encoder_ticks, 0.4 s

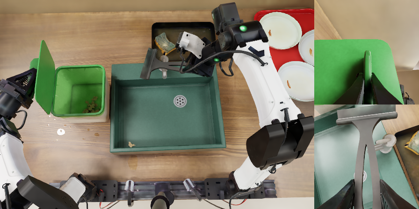R joints 11 106 101 -71 -30 -54, 372 -89 226, 11 54 -84, 94 -32 -8, 31. L joints 46 75 45 6 72 -56, 329 360 285, 88 -46 -11, 2 -20 98, 9. Camera 30 4 900, 31 1 -95, -2 -100 -1
2173,3250,3202,1237,1708,1431,31,2572,2899,2560,2113,2870,1416,9

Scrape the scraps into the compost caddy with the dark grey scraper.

2158,3226,3206,1226,1678,1407,0,2572,2899,2560,2113,2870,1416,0
